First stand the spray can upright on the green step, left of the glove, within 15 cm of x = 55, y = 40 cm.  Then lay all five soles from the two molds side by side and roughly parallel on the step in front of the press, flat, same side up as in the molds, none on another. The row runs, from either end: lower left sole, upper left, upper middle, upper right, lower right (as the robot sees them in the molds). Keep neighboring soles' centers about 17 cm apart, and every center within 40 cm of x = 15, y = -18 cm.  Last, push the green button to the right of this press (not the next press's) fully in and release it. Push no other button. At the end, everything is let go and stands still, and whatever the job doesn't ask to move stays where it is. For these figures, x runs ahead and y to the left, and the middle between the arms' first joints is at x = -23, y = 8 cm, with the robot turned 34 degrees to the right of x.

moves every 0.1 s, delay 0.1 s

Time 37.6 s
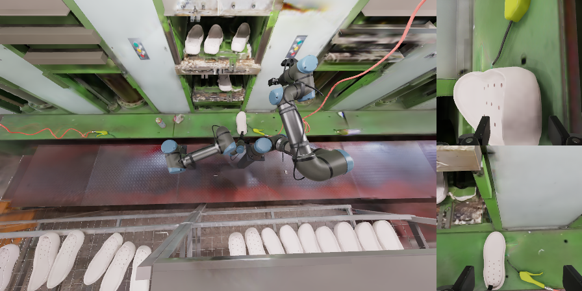C571 R599667424500587550600501499088 L569832406524554581500583445062

L441471494499504509500
R494507502502496498500 L434467502498503509500
R489514504503493495500 L434464505499501507500
R477528507506485490494 L436460512499499504500
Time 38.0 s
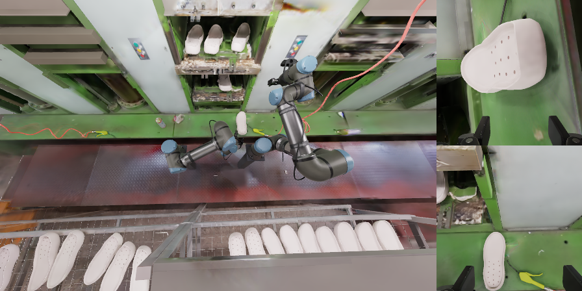C571 R598668425500586551600499502088 L548821404521558579488582443062

R470537510508481486494 L437459515499497503500
R460548513511474482488 L439457519499496501500
R457552514512472481494 L440457520499495501500
R454555515513471480489 L441456521500495500500
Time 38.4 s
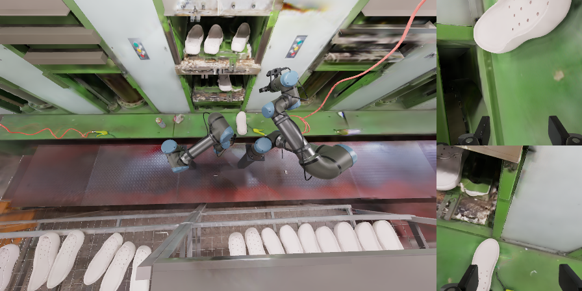C571 R586682429501580560594480526078 L525807409517560579488580442062

R453555516513471480495 L441456521500495500500
R452554519513471480490 L440456521500495500505
R452553521512471480495 L440457521499494500505
R453551525512472480491 L440456521499494500506
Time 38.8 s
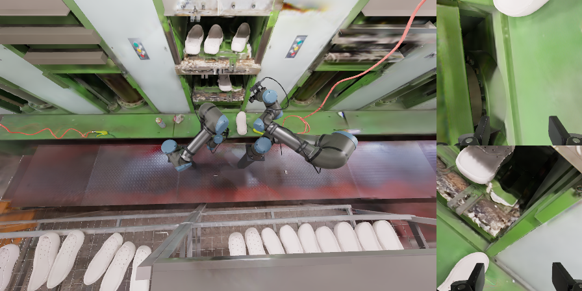C571 R569702435495569572571452551068 L503791416511560579491580441065

R453549527512472480500 L440456521499495500500
R454546530511474481493 L440456521500495500500
R454544532511475482500 L440456521500495500500
R453541537510476482500 L441456521500495500500
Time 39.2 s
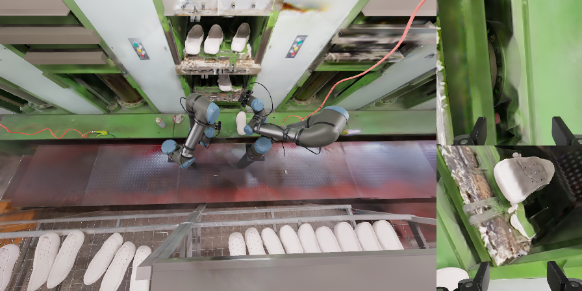C571 R552719445485560578537430561060 L481775424506561579495579439069

R453540541510475482500 L440456521500495500500
R457533543509478485500 L445461519499495500500
R462528542508481487500 L450464517499495500500
R473517532505488491500 L465474512500497500500
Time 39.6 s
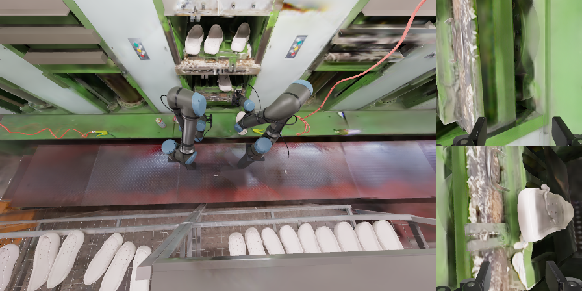C571 R535732460473555579503418558059 L460760431501562579499579438069

R481512523504491494500 L475482508
R492504510502496498500 L489493503
R497503504 L495496502
hold
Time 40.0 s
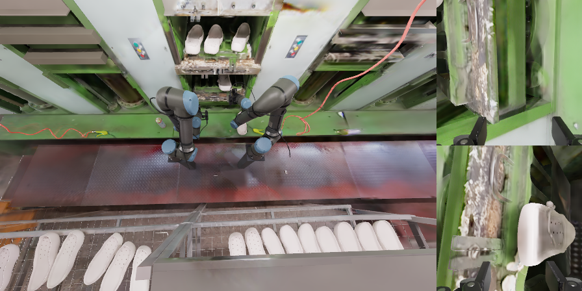C571 R529736468469553579491416553059 L452754434499561579501579439069

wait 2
R496502508 L499490502
R493504515500501500500 L498481504
R486508530 L497459509500502500500
R482511538500502500500 L496446513500503500500
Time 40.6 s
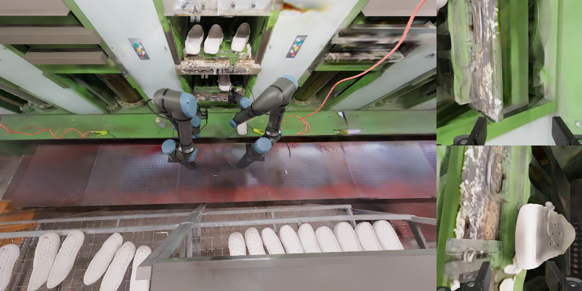C571 R527737471469553579492416553059 L452750435500562579500579438069

R482516543 L494429517500504500500
R484518539 L494426518500504500500
R490517529 L493422521501504500500
R492513521 L494423522501504500500
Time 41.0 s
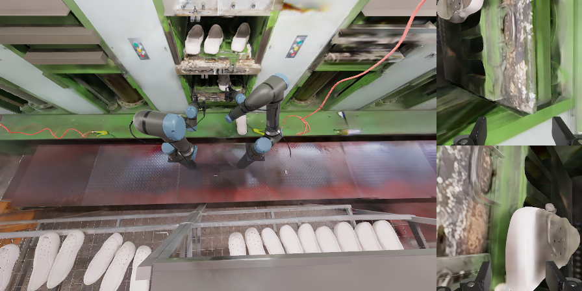C571 R521743485470553579492416553059 L450726440503562578497578438069

R496510512 L493424524500503500500
R496507510 L494425524500503500500
R498504506 L494425526500503500500
R499501503 L494426527501503500500
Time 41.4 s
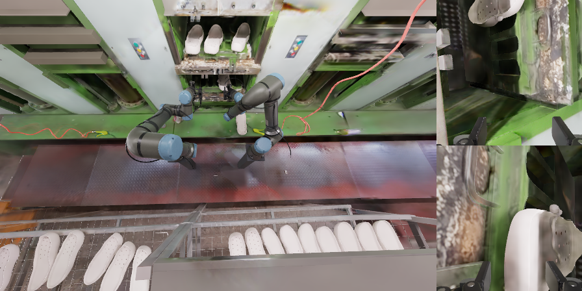C571 R519746490470553579492416553059 L448698449507562578495578438069

R500500500499500500460 L493426529500503500500
R500500500500500500460 L493427530
R500500500500500500460 L493427532500502500500
R501499501500500500460 L494428533
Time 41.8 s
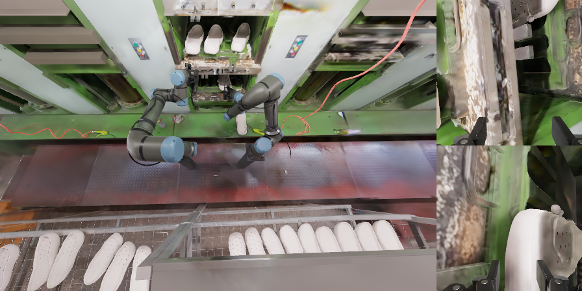C571 R519746491470553579492416554034 L446671459509562578493579439069

R501501500499500499474 L494435531500502500500
R500500500500500500475 L495441529
R500500500500500500475 L496458521
R500500500500500500475 L497470516
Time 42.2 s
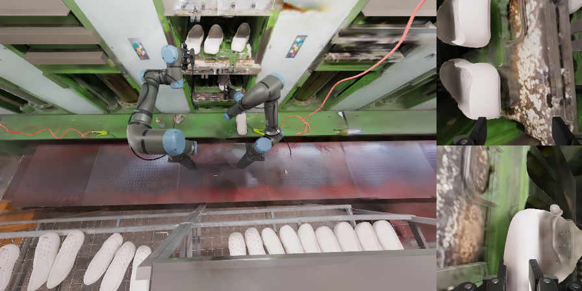C571 R519746491471553579492416554025 L444648470511562578492579439069

R500495498501500500490 L498488507
R501489497502500501490 L499495504
R502481495504500501490
R502477494505500502490
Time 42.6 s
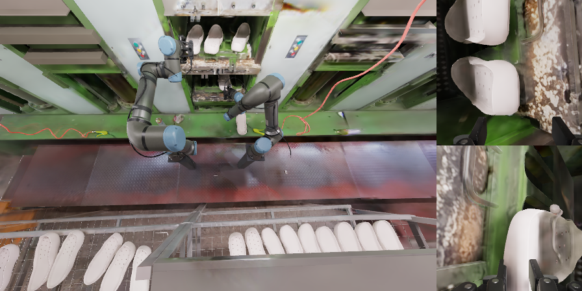C571 R520744490470552580492415553025 L443643473511562578492579439069

R502479494505500502490
R501483495504500502490
R501490498
R500494499
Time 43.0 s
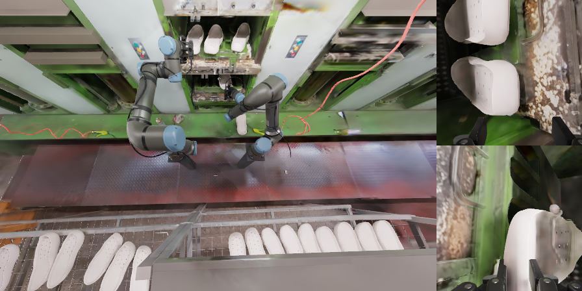C571 R520738488469548582494413549025 L443643473511562578492579439069

R500497501
R500498500
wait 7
R497497492499502500490
R494495484499503500490
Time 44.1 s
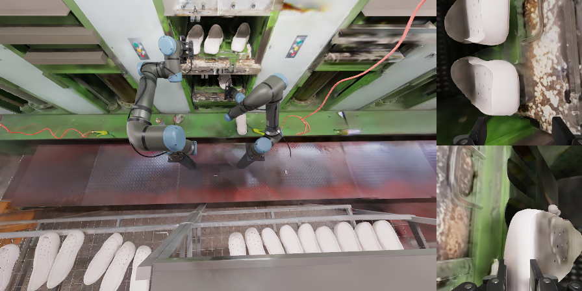C571 R520737488470547583494412548025 L443643473511562578492579439069

R487491465499506500490
R483489453499507499490
R478487438499509499490
R477488433499508500490
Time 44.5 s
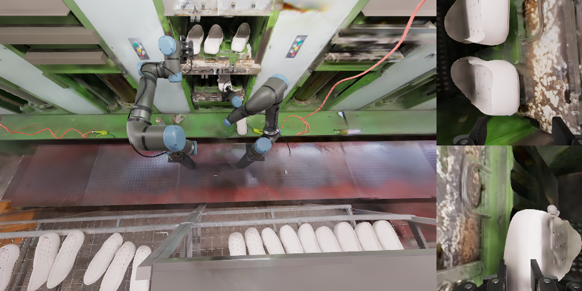C571 R516734475476548584498413549025 L443643473511562578492579439069

R476492428500507500490
R477494428499505500490
R478499428500504500490
R478501428
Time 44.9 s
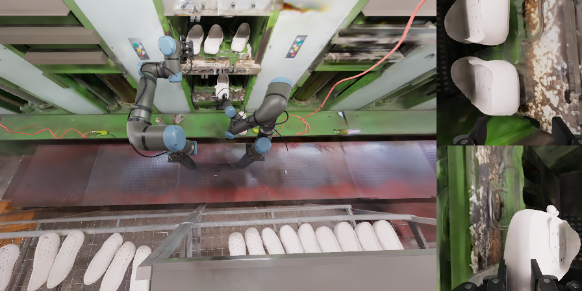C571 R507731449483549585502413550025 L443643473511562578492579439069

R478504427
R479504427
R478509428
R478513429
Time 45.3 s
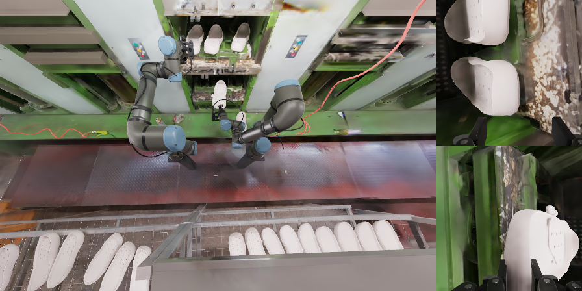C571 R499732422484549586502413550025 L443643473511562578492579439069

R475523433500498500490
R474530437
R473546449500496499490
R474554457500495500490
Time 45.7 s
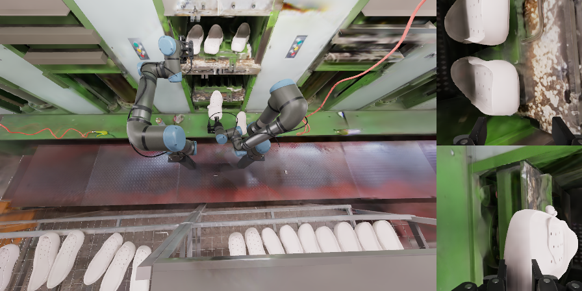C571 R490741398482549585502413550025 L443643473511562578492579439069

R476566473500493499490
R478569483500493500490
R480571496500493499490
R481569501500493499490
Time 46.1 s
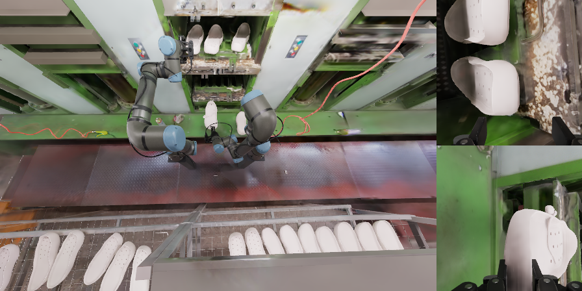C571 R481764389475549584498414550025 L443643473511562578492579439069

R477568507500493499490
R472568508500494499490
R462564511501495499490
R455560513501496499490
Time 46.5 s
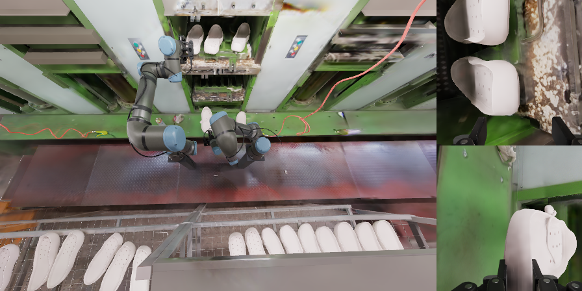C571 R471788390469549581493414550025 L443643473511562578492579439069

R446551516
R442544518
R437536519
R436532520
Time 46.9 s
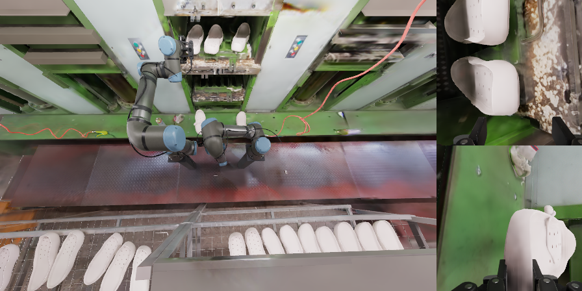C571 R451806396466549581492413549025 L443643473511562578492579439069

R436529520
R437529519
R446532515499502499490
R455534512498503499490
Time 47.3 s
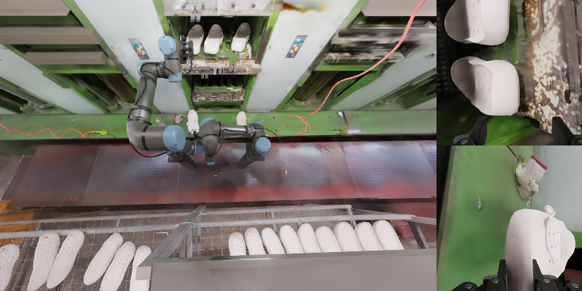C571 R427816403467549581492413549025 L443643473511562578492579439069

R469535508497504499490
R476534506496505498490
R486529503497504498490
R490524502497503498490
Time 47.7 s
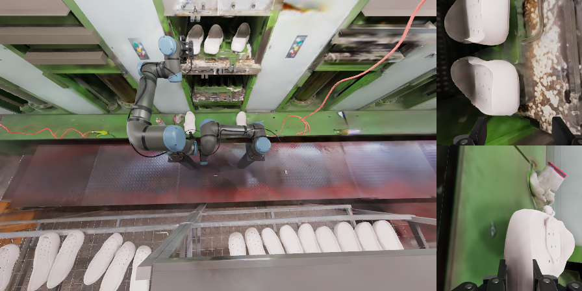C571 R415827406471552580494415553025 L443643473511562578492579439069

R497517501
R499513501
R502511501499501499490
R502510501
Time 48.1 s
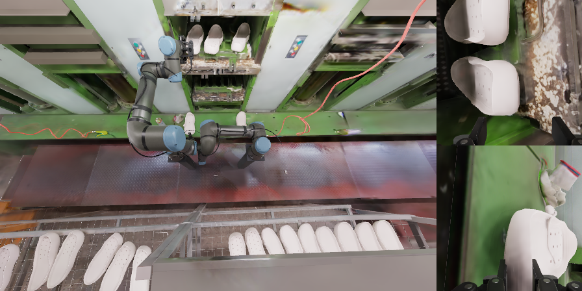C571 R413832406473554580494416554025 L443643473511562578492579439069

R502508500
R502505500
R502503500
R502503500
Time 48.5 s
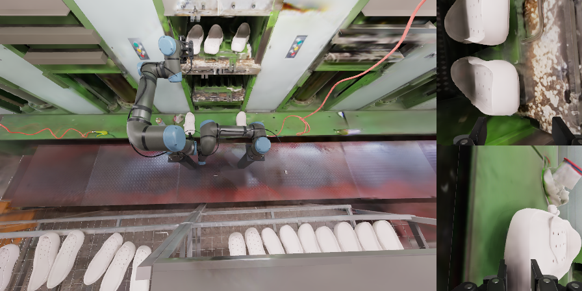C571 R413834406474555580494417555025 L443643473511562578492579439069

R502503500
R502503500
R501503500
R501502500
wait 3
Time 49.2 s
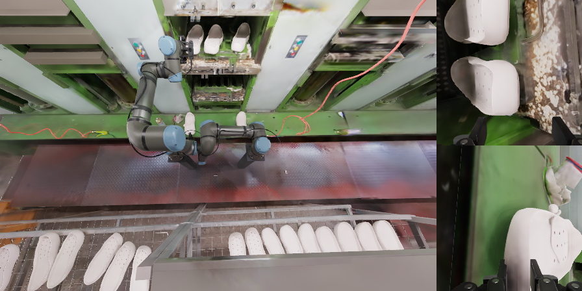C571 R413835406474555580493417555025 L443643473511562578492579439069

R500500500499500500523 L501503509
R500500500499500500523 L502506518
R500500500500500500523 L504511534
R499498500500500501515 L505514544
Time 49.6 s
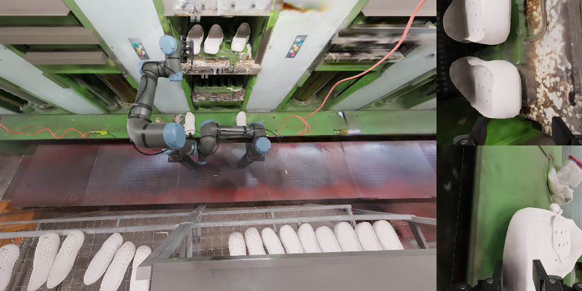C571 R414835406474556579493417556039 L443644477511562578492578439069

R499498500 L506519546
L505521541
R504494493500498500500 L504518527
R508490487 L503513519
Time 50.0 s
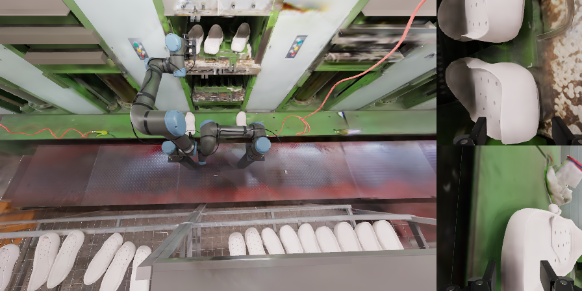C571 R414835406474555579494417556048 L445652492511562578492578439069

R522483482500496499500 L502507511
R533479483500497498500 L502505509
R552473489500497495500 L501502505
R560471494499498494500 L501500502
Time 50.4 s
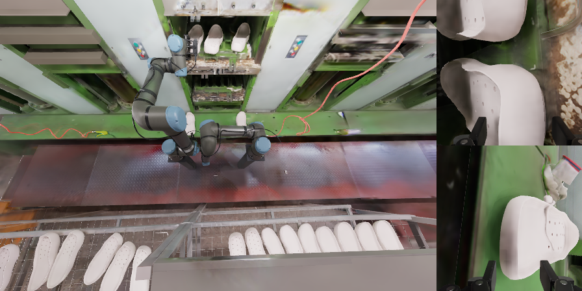C571 R423829400472556578489417555048 L446655497511562578492578439069

R566468503499499494500 L500499501501501500460
R565465507499500496500 L500499500501501500460
R564462514499503497500 L500499500500501500460
R563460518499504498500 L500500499499500500460
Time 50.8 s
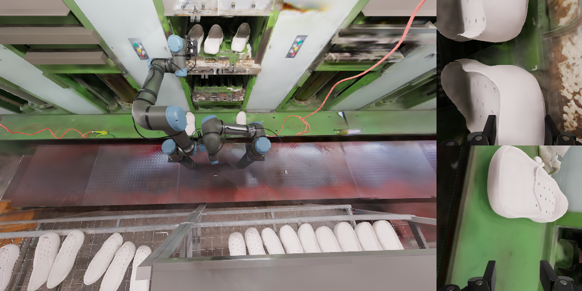C571 R446817401475558577483419556048 L446655497511561578491579439049

R561458522499505499507 L500500500500500500460
R560458523499505500507 L500500500500500500460
R559457523499506501509 L500493497502500500460
R559458523499506501500 L499485494504500499490
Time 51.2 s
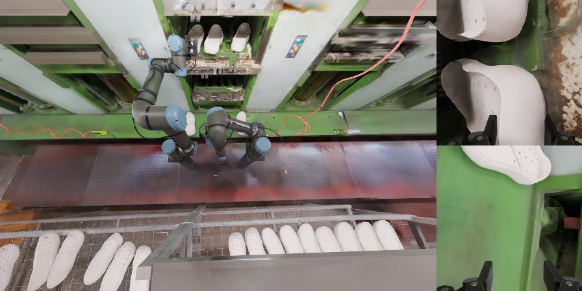C571 R469802409481560578486420558055 L446655497511562578491579439049

R559457523499506500505 L499479492506500499490
R559458524499506500500 L499480492506500499490
R559458524499506500505 L499487495503500500490
R560458524500505500500 L499494498
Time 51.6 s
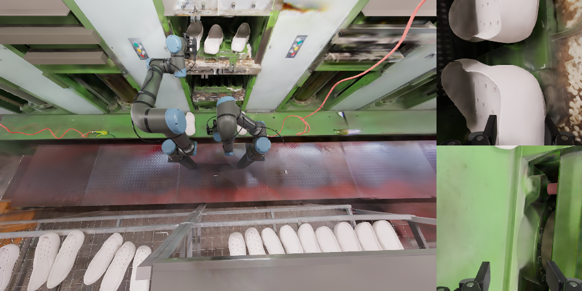C571 R490786418487560579490420559060 L446649495512557581492582444049

R560457523500505500506
R560458523499505500500
R560458524499506500506
R560458524499506500500
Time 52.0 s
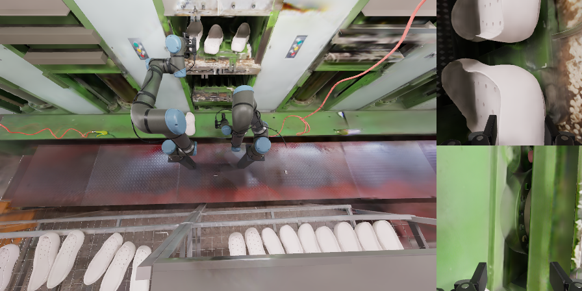C571 R512771426492561579494421560066 L446648494512557582492582444049

R554461521500505500500
R549465519499505500500
R535476513499503500500
R525483510
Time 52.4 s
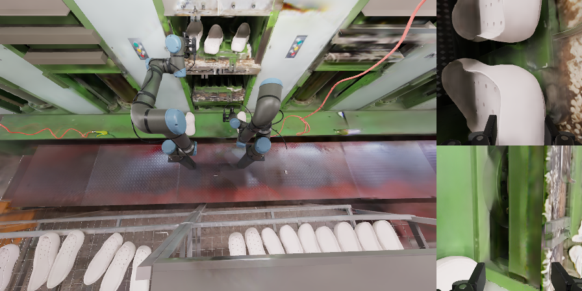C571 R531757434498561579498421561069 L446648494512556582492583444049

R511493504
R505497502
hold
hold
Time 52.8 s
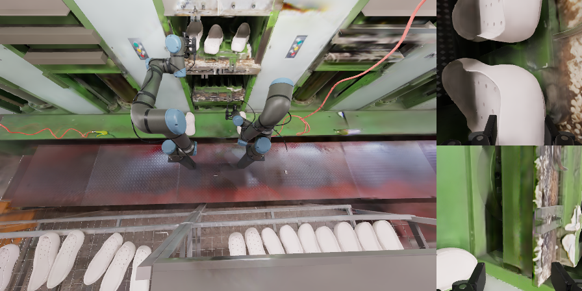C571 R536754436498562579499421562069 L446648494512556582492583444048

hold
L499497491
L498494483
L496489463501500500490
L495486450
L498484434
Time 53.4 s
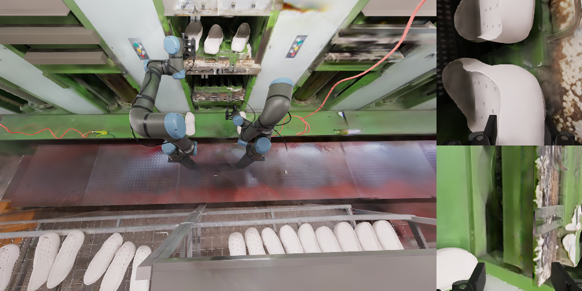C571 R536754436498562579499421562069 L445645486512556582492583445048

L503485429501499499490
R501491500501502500500 L512490425501498499490
R502482501 L519494426501497500490
R505461503501505500500 L527499429500497500490
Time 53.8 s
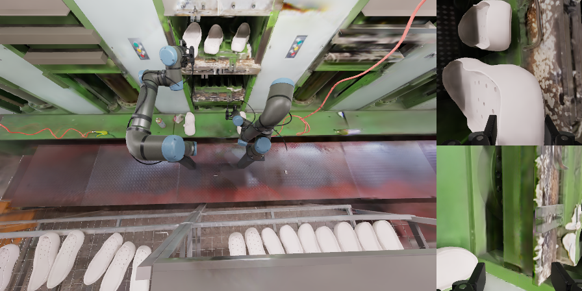C571 R536753435499561579499421561069 L446640461511554583493584446048

R507449504501506500500 L532503431500497500490
R508433505502509500500 L536507432499496500490
R509428506503508500500 L537508432500496500490
R507424510503509500500 L537513434500496500490
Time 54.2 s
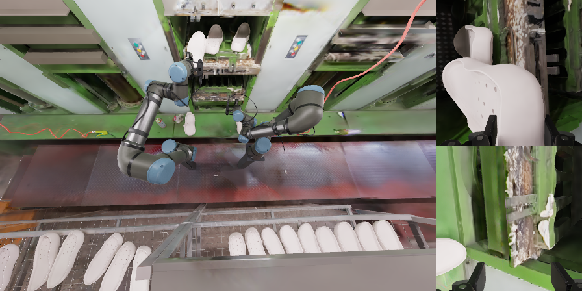C571 R539734437506560580504420560069 L458640436507554584495584446048

R506424512502508500500 L536518435500496500490
R502426517502508500500 L534530440499496500490
R500426519502508500500 L532538443500497500490
R497428525502508500500 L527553453500497500490
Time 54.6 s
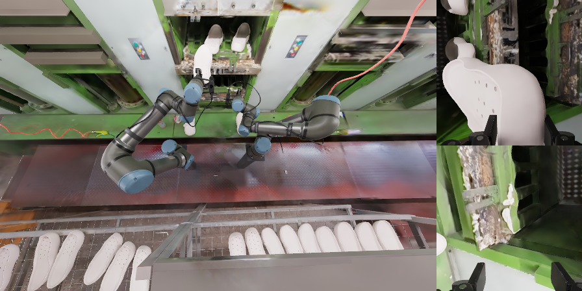C571 R540707441514558580509419557069 L471647413503554584498584446048

R495429528502507500500 L524560460
R492433533502506500500 L516569473
R489434535502506500500 L513572480500499501490
R486437539501506499500 L507576489
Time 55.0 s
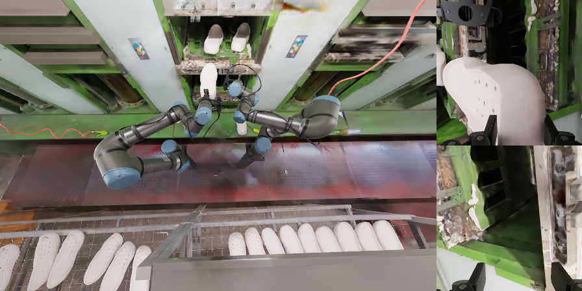C571 R538681452521556580515417554069 L479669400501554584499584446048

R484439541501505499500 L505576493
R481443545501504499500 L502578496500499500490
R480445547501504500500 L503577496
R480453545501504500500 L503577496
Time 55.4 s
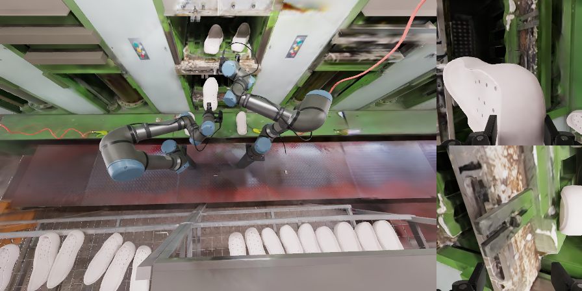C571 R531659467526555579517416552069 L481697397500554584500584446048

R482459541500503500500 L503577496
R487472529 L502577495500499500490
R491479520 L502577495
R496491508 L502577495
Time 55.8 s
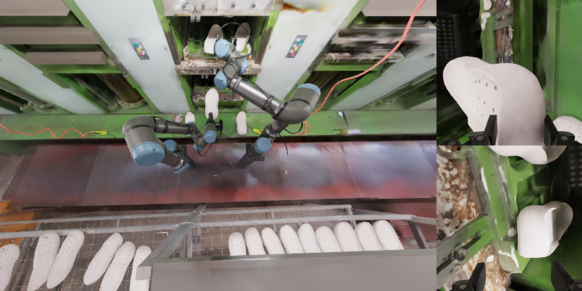C571 R525646480529555579519416551069 L483725396500554584501584446048

R499496504 L502577496499499501490
L505577497
L507577498
L515575502
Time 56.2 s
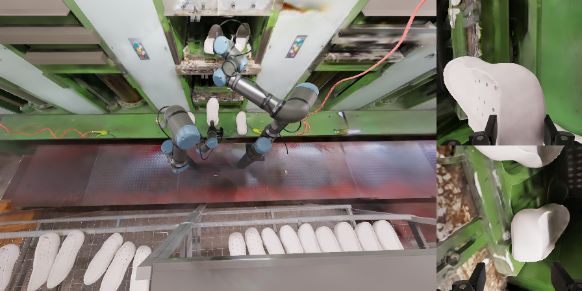C571 R524644482529555579519416551069 L485753395499555584501584445048

L519573504
L528569509500499500490
L532567511
L541561515
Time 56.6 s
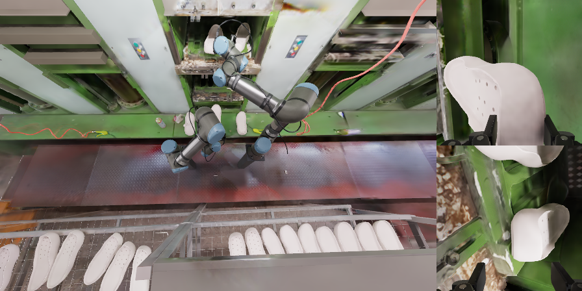C571 R524644482529555579519416551069 L493779397498555584501584445048

L544559517
L550553520
L551551521
L553548521
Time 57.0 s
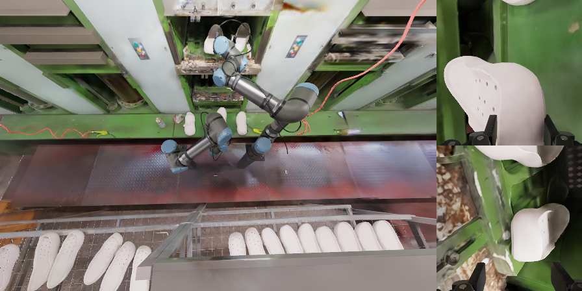C571 R524644482529555579519416551069 L510800404498555584501584445048

L553548521
L546547519
L538546517499500500490
L520543511497500501490
